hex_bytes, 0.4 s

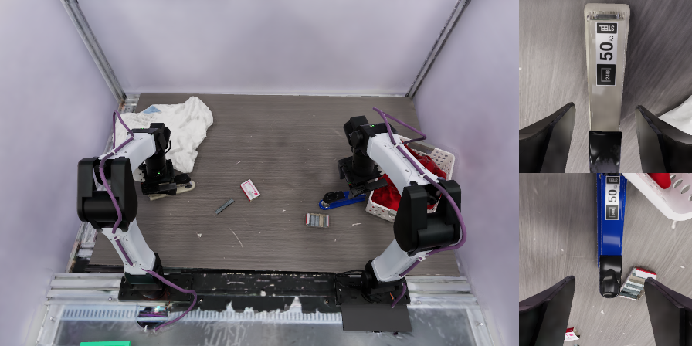R 262 844 447, 20 98 4, 25 -1 -97, 68. L -302 910 487, -21 98 -7, -31 0 95, 56. Camera 948, -1 86 50, 100 1 0

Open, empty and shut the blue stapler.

8008008008008008003B18717FD5D28007FE809619
